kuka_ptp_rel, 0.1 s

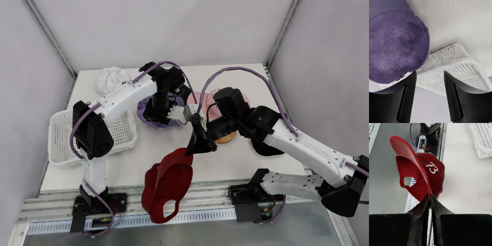R joints 46 57 57 -39 -51 -20, 86 -39 262, -21 89 -39, 97 15 -19, 3. L joints -45 115 111 -87 -7 68, 295 89 173, 8 8 -99, -92 38 -5, 45. Camera -190 -9 841, 55 -3 -84, -7 -100 0

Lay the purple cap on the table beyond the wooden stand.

R: PTP_REL {A1 -0.02, A2 0.07, A3 0.15, A4 -0.14, A5 -0.03, A6 -0.05}
R: GRIP(0.1)
L: PTP_REL {A1 0.00, A2 -0.24, A3 -1.12, A4 1.14, A5 0.16, A6 0.19}
L: GRIP(45.0)
